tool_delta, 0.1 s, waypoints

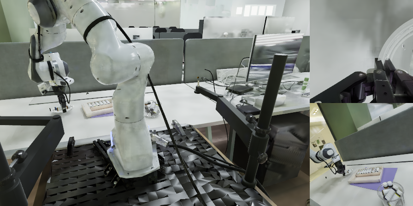R -550 489 1071, 1 100 2, -54 -1 84, 3. Camera 525, 0 38 93, 100 0 0

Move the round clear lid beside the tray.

R509500514501503502497
